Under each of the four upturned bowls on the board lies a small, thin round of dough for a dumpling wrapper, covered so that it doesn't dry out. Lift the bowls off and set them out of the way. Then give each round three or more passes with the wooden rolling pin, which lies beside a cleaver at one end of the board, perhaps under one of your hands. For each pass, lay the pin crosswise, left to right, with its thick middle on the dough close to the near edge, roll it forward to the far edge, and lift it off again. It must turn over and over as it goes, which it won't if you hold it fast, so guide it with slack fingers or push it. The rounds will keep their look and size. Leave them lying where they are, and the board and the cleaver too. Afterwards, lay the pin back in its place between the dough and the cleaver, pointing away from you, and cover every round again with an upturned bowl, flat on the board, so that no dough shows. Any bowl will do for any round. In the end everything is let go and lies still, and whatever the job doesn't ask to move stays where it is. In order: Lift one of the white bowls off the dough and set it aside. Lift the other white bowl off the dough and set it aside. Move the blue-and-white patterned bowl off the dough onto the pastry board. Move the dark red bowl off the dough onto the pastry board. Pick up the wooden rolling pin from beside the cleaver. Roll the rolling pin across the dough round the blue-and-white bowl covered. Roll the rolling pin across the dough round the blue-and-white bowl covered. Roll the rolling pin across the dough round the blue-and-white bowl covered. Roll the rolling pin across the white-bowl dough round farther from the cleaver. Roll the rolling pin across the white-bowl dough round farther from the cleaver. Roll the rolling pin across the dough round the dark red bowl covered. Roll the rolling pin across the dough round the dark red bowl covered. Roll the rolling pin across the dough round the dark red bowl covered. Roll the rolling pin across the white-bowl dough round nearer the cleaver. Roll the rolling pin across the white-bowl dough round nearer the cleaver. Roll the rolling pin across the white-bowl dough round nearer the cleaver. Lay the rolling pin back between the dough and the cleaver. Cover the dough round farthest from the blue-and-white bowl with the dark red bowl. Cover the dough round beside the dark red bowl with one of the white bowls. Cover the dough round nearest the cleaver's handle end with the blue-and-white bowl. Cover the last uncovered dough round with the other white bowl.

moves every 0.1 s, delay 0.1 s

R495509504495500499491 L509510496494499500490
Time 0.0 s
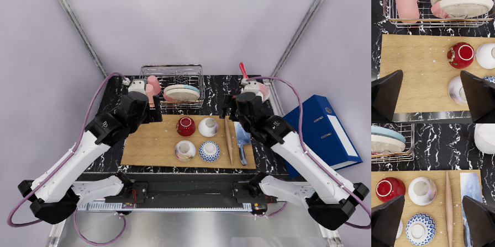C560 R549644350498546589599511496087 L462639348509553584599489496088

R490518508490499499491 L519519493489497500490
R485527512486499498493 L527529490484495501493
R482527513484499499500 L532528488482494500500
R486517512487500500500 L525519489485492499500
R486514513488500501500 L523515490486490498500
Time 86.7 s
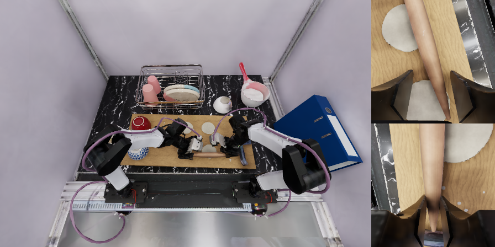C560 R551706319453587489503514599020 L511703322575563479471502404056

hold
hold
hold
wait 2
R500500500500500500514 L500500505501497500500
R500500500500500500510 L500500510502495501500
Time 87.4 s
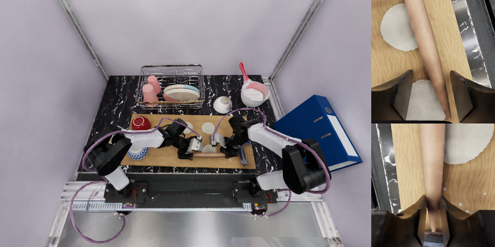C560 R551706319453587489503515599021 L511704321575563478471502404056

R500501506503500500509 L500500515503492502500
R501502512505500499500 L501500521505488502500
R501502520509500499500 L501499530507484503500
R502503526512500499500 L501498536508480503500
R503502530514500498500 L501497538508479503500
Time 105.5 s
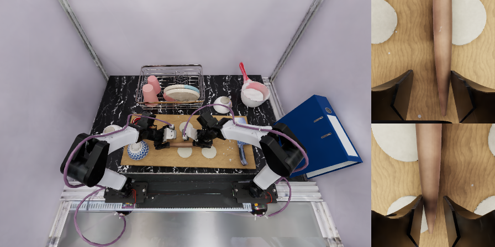C560 R519706336453588509503491600031 L479703340574567507499512401056

L500500502
hold
hold
R499500498
R499500498
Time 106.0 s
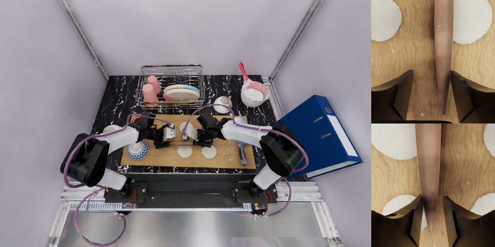C560 R520707337454588511503489599031 L479703341573567509500513401056

R499500498
R499500498
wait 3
R499499499499500500479 L501501494499503500500
R499499500499500500479 L501502489498506500500
R499486499499500500485 L501503485497508500500
R499473499499500501490 L501503482496509499500
R499467488494500501490 L503503474495513498500
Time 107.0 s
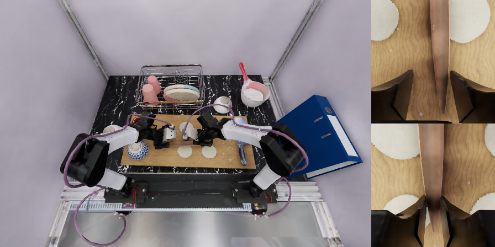C560 R520707336455589510503490599020 L479703340573568508498513401056

R498463479489500502490 L503502466493517497500
R495469467484500503490 L504501457492520496500
R495479459479500503490 L503500454491521495500
R496487460480500503490 L503498459491519495500
R495496466483500503490 L503497466493515495500
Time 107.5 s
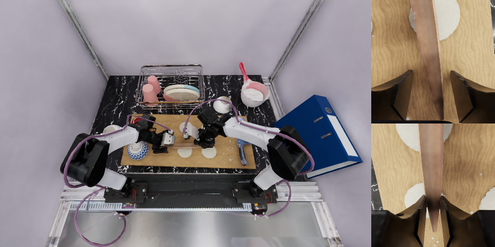C560 R522700329456590499504503600020 L478704331574567493484508402056

R493500475487500504490 L504496473494512495500
R492504481490500504490 L505496479495509495500
R494507483491500503490 L505496481495508496500
R495510486493499503490 L505496484496506496500
R494510490495499503490 L504496486496506497500
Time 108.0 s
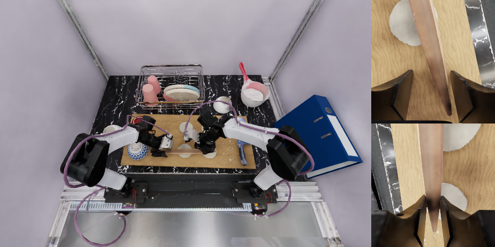C560 R522701322455589489505514599020 L478704326574565484475504403056

R493511493496499503490 L504497488497505497500
R493511495496499503490 L504497489497504497500
R492511495497499503490 L505496490497504497500
R493510495497499503490 L505496490497504497500
R493507495497499503490 L504497491497503497500
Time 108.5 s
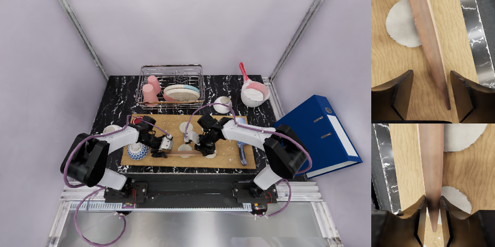C560 R522705322455589488505515599020 L478704324574564482473504404056

R493504495496499502490 L503498494498502498500
R493502495496499502490 L501498498
R494502494496499502490
R493500495497499502490
R493500495497499503490
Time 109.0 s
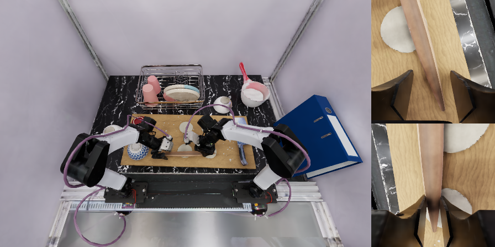C560 R522706322455589488505516599020 L479703322575562479471502404056

R494500495497499502490 L500500502
R496500497498500502490 L500500502
R497499499 L500500502
R498499500 L500500502
L500500502
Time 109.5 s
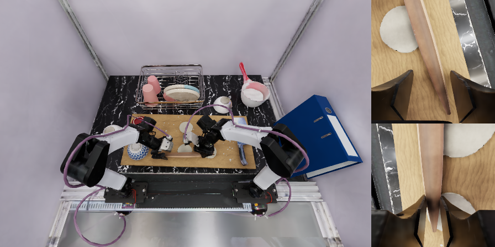C560 R520706320453587485504518598020 L479703322575562478471502404056

L500500502
L500500502
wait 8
R500500501500500500514 L500500505501498501500
R501500501500500500510 L500501509502496501500
R500501506503500500509 L500502514503494502500
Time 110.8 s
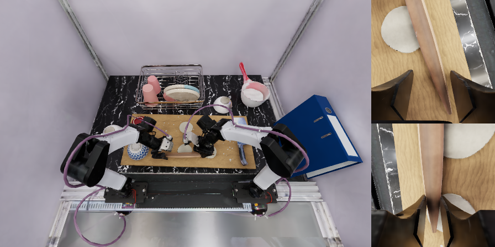C560 R520706320453587486504518598026 L479703323576562479471503404056

R500502511505500500500 L499502518503492503500
R500502519510500499500 L497503523504489504500
R501502526513500499500 L497503528505487505500
R503503531516500498500 L497502530505486505500
R504503532516500497500 L497502530505486504500
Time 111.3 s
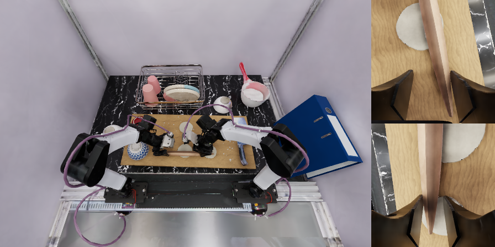C560 R519706323451587490503513599031 L480703328576564488479506402056

R505503529515500497500 L496501527505487504500
R506502526513500497500 L496500524504488503500
R507502524511500497500 L496499522504489503500
R508502522510501496500 L496499520504490502500
R509502521510501496500 L496499519504491502500
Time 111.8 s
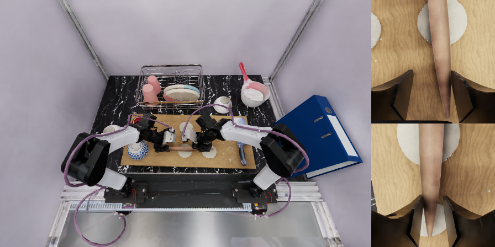C560 R517706330451587500502501600031 L480703335575566498490509401056

R508503518508502496500 L496499516503492502500
R508502519508502497500 L496499515503492502500
R509502519508502497500 L495499516503492502500
R509503517507502497500 L496499514503493501500
R509503514506502497500 L496499512503495501500
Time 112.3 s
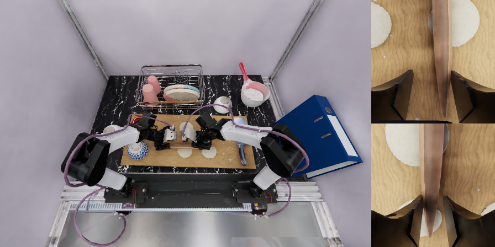C560 R517706333451587505502495600031 L480703338575566504495511401056

R509503512504502496500 L496499510502496501500
R510504510504501496500 L495500508502496502500
R510504509503501496500 L495500508502496502500
R510504509503501496500 L495500508502496502500
R509504508502502497500 L496500507502497501500
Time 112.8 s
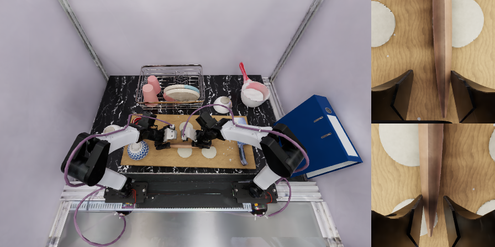C560 R518706335452587508502492600031 L480703339574567506497512401056

R506503505501501497500 L497500505
R503503502 L498499503
R501502499
hold
R499499499
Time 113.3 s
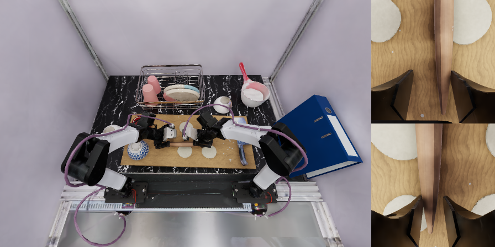C560 R520707336454588510503490599031 L479703341574567508499513401056

R499498499
R499498499
R499498499
R499498499
R498498499
R498498500
R498498500
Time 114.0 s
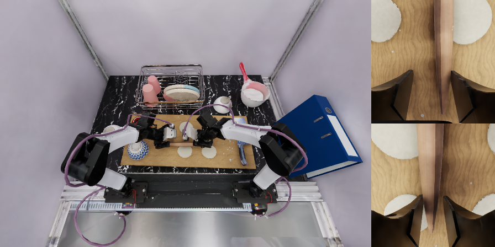C560 R520707336455589510503491600031 L479703341574567508499513401056

R498498500
R498498500
R498498500
R498498501
R498498500
R498499500
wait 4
R500500499500500501479 L500501493499500500512
R499500500500500501479 L500501487499500500512
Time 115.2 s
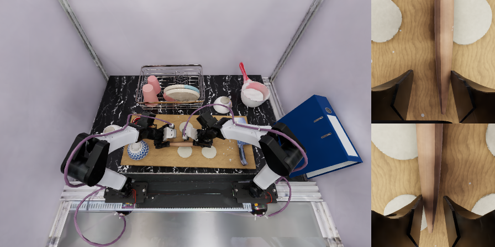C560 R520707336455589510503491600028 L479703341574567509499514401058

R500487500500500501485 L500497485499500500509
R499474500500500501490 L500495483
R500469513496500501490 L502494502495506500500
R500466527492500502490 L503495516491511500500
R502474527492500502490 L504498519491512500500
